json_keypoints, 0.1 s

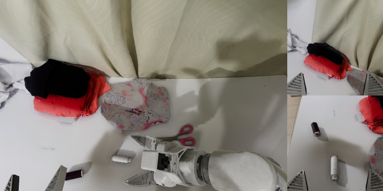R 395 60 55, 10 65 -75, 99 -15 0, 119. L 361 266 183, 93 2 -37, 14 -94 30, 119. Camera 383 36 629, 35 -3 -94, -2 -100 2
{"right": {"points": [382.8, -18.1, 145.1, 326.0, 70.4, 54.6, 463.6, 49.2, 54.7]}, "left": {"points": [249.9, 264.2, 227.3, 370.9, 200.5, 204.0, 351.9, 331.5, 161.8]}}

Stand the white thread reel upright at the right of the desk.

{"right": {"points": [383.1, -13.5, 137.5, 326.8, 75.3, 47.2, 464.0, 54.0, 47.5]}}
